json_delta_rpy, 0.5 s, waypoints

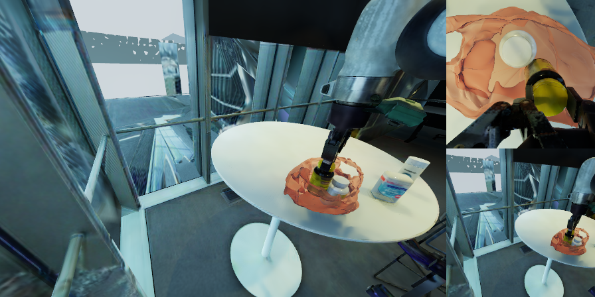R 511 72 151, -2 0 -100, -20 98 0, 40. Camera 381 499 383, 73 -47 -49, -53 -85 2

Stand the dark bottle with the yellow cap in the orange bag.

{"arm": {"position": {"x": 2.1, "y": 3.2, "z": -32.3}, "rotation": {"roll": 0.2, "pitch": -1.1, "yaw": 0.1}, "grip": 0.00}}
